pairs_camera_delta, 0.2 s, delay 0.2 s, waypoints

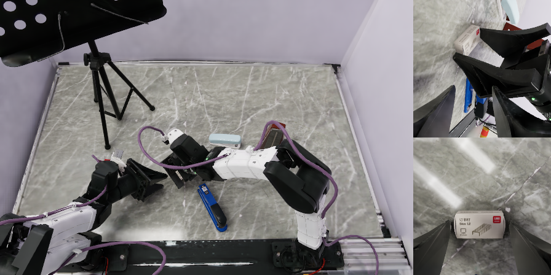R -77 106 1026, -47 1 88, 71 -59 38, 75. L -142 129 959, 62 -28 73, 35 -74 -58, 47. Camera 952, 2 -53 -85

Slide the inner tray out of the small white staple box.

R: position x=+0 y=-15 z=-23 rotation rx=+0.1 ry=+0.0 rz=+0.4 grip=+1 | L: position x=+0 y=+0 z=+0 rotation rx=-0.2 ry=-0.3 rz=-0.1 grip=-1
